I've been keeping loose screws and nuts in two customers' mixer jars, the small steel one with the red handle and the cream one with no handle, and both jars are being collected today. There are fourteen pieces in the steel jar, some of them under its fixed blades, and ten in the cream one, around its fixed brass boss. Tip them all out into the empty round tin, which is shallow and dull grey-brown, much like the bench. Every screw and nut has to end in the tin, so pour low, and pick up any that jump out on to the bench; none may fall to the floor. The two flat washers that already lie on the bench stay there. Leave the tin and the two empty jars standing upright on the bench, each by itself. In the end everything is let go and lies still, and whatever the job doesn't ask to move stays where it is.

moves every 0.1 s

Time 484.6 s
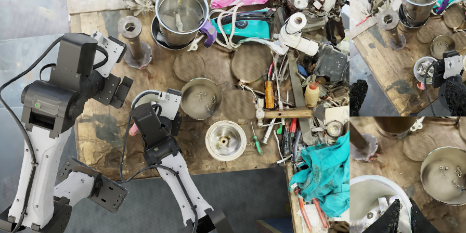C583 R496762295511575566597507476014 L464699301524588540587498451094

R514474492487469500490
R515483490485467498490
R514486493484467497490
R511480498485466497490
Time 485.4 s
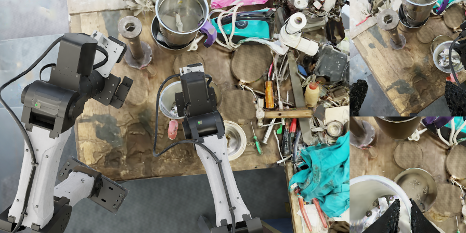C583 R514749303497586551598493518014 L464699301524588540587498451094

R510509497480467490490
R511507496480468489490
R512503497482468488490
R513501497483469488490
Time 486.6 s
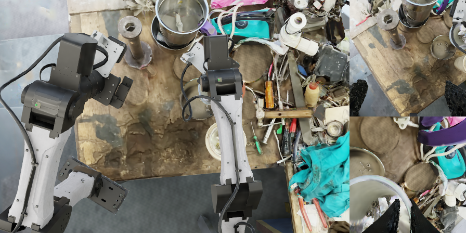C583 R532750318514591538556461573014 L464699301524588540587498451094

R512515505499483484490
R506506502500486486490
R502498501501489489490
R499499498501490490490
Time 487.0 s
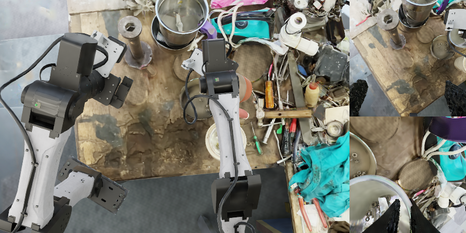C583 R536758319522590538545456578014 L464699301524588540587498451094

R498495495500491491490
R496490496501491491490
R493485497502491491490
R491483497502491491490
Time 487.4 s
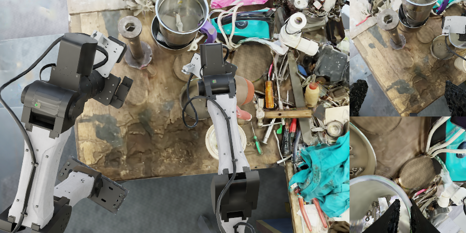C583 R537763318527589537540454579014 L464699301524588540587498451094

R491481497502492493490
R493478497502493495490
R494476497501493497490
R495476496501494497490
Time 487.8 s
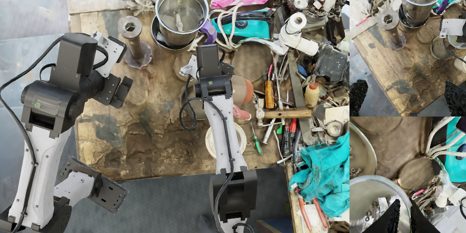C583 R537764318529588538538453580014 L464699301524588540587498451094

R495476496501494497490
R494476496501494497490
R495479496501495498490
R495487496499496499490
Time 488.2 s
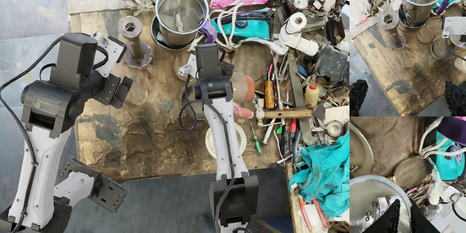C583 R536757319529586542534449579014 L464699301524588540587498451094

R497499495497498499490
R500508495496499499490
R501510496496500500490
R501508498
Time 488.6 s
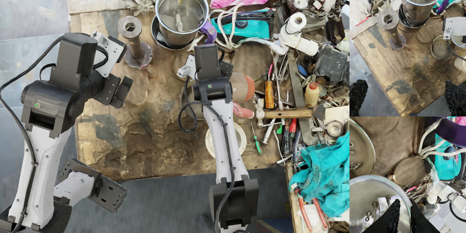C583 R535756317529586542532450581014 L464699301524588540587498451094

R501508499
R500507500
R500506501
R500506502
R500506502
R500506502
R500506502
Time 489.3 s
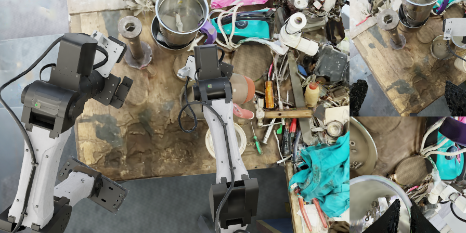C583 R535757317529587541532451581014 L464699301524588540587498451094

R500505502
R500503502
hold
hold
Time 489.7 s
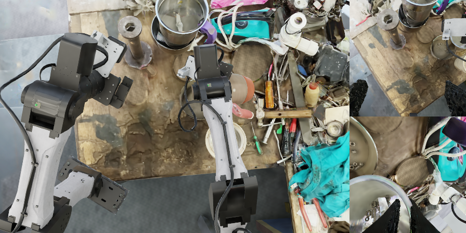C583 R535758317529587540532452582014 L464699301524588540587498451094

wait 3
R500503501502500493490
R501506502504500486490
R502508502505501479490
R501511501505502475490
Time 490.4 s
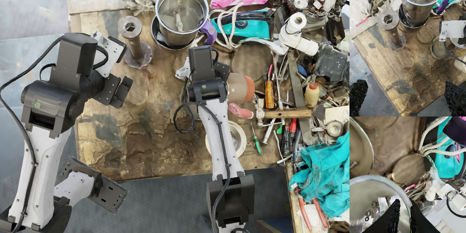C583 R535759318538583542527447580014 L464699301524588540587498451094

R499510500505502473490
R500511499505502472490
R501510495503502470490
R501508493502502469490
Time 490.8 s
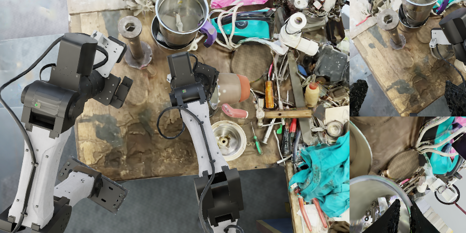C583 R531762318554571545515439578014 L464699301524588540587498451094

R500504493502502468490
R498501492502501468490
R497499491501501467490
R497498491501501466490
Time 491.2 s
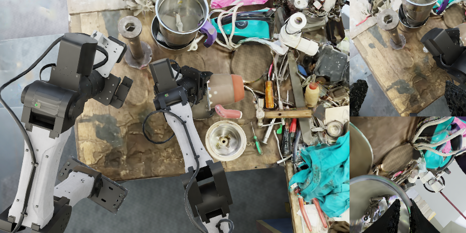C583 R528764317568555548499435576013 L464699301524588540587498451094

R494496491501502466490
R493493493503502467490
R495489495503502473490
R496486497504501477490
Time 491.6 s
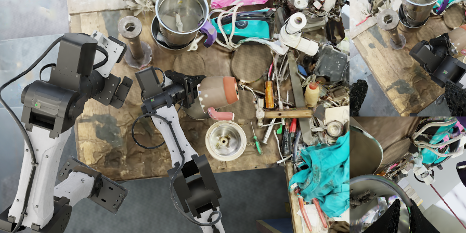C583 R524768316578539549484437576013 L464699301524588540587498451094

R497484498504502480490
R497486498503502481490
R495491496502502482490
R494495494500501483490
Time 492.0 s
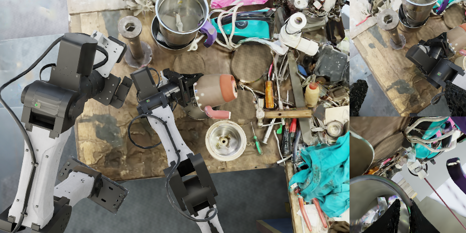C583 R522766317581530550478436573013 L464699301524588540587498451094

R494495494500501483490
R495494495501501484490
R497492495501501486490
R500491495500502488490
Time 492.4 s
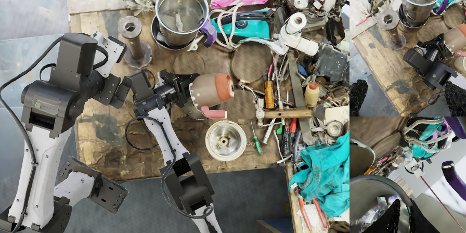C583 R519767317582525552474436572013 L464699301524588540587498451094

R502492493499502489490
R503494492499502490490
R503494492498502490490
R503494492499502490490
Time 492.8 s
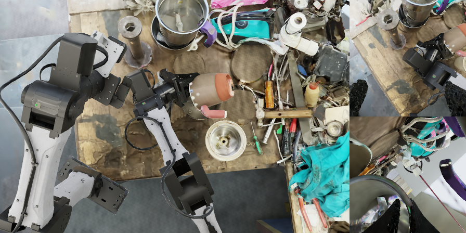C583 R519766317583523552473436572013 L464699301524588540587498451094

R503496492498502491490
R502498493499502493490
R502499495499501495490
R502501496498501497490
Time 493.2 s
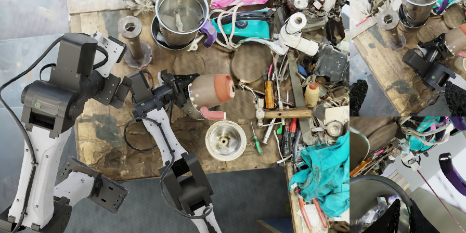C583 R520764316584518551470438572013 L464699301524588540587498451094

R502503497
hold
hold
hold
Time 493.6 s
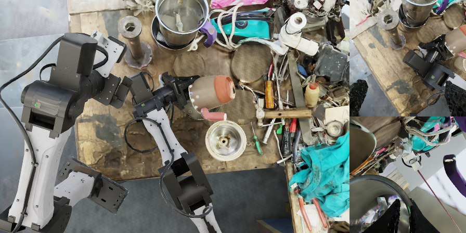C583 R520765315585517550469440574013 L464699301524588540587498451094

R500498502
R499498502
R499498502
R500499502
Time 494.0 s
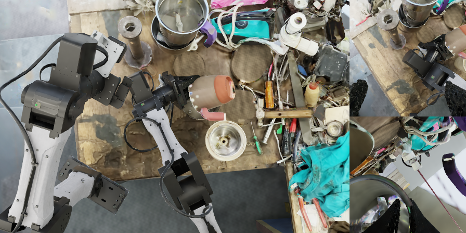C583 R520765316585517550469439573013 L464699301524588540587498451094

hold
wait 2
R506500499500501508490
R511499497499502516490
R513498499500502523490
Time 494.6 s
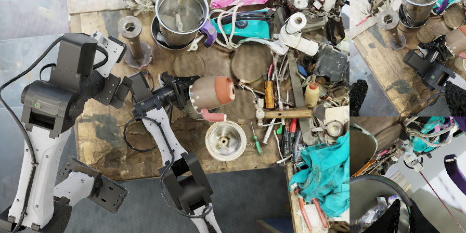C583 R520767315584522549473438574013 L464699301524588540587498451094

R514495502503502528490
R517486503503503530490
R517476503502503531490
R515470501500501531490
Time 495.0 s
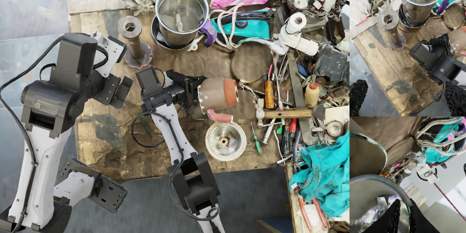C583 R525769316578542546491435575013 L464699301524588540587498451094

R513472499498500531490
R510476498497499532490
R508479498497499533490
R506480497496499533490
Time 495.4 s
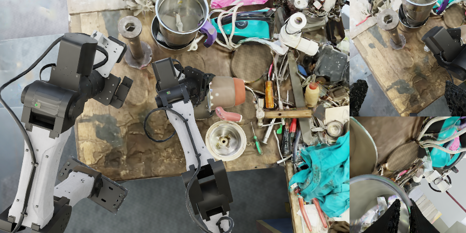C583 R530766316565562543509438578013 L464699301524588540587498451094

R505477496497499534490
R502472496498500534490
R499465498500500535490
R496459498501503535490
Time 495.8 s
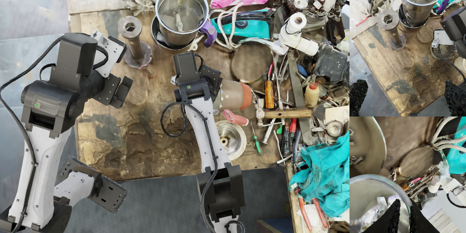C583 R535766314549580535526449582013 L464699301524588540587498451094

R493457497502506535490
R487454495502509533490
R482454492501512532490
R477457489500515531490
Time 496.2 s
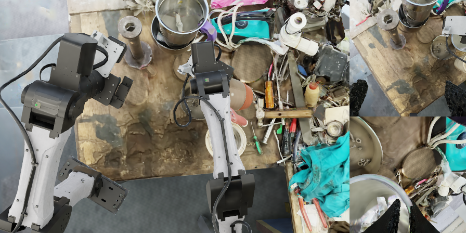C583 R535754315532589532546456577013 L464699301524588540587498451094

R474467486498517530490
R472484486496517530490
R471498486495518529490
R472498499501515527490
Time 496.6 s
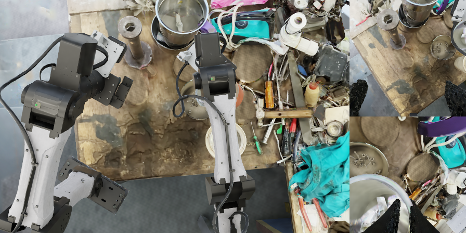C583 R530745314519593532565464567013 L464699301524588540587498451094

R472490513509513525490
R471482521514512525490
R468478524516512526490
R465481518515514528490
